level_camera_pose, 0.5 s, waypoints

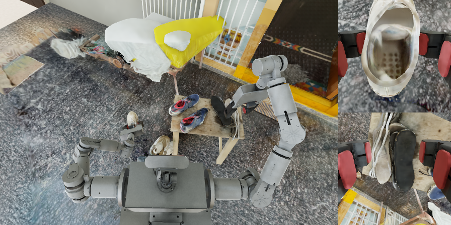R 427 931 580, -2 99 11, -98 0 -22, 106. L -298 1476 779, -11 71 69, 97 -8 24, 64. Camera 1586, 2 85 53, 100 -2 0
R607733395498599511402500478106 L426869445489571569597492524064

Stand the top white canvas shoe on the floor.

R607733395498599511402501478106 L401887440488569571599500516053
